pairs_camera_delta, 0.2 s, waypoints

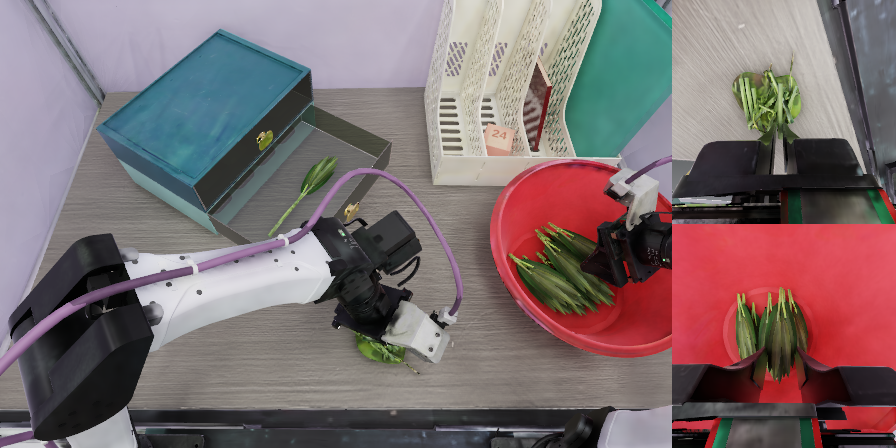R 429 55 693, -37 -8 93, 83 -48 29, 43. L 53 161 663, 39 61 69, -49 77 -40, 6. Camera 707, -2 -50 -86

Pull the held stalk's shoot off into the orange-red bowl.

R: position x=+2 y=-1 z=+4 rotation rx=+0.5 ry=-0.1 rz=-0.4 grip=+18 | L: position x=-5 y=+15 z=+0 rotation rx=-2.4 ry=-0.6 rz=+1.0 grip=+13
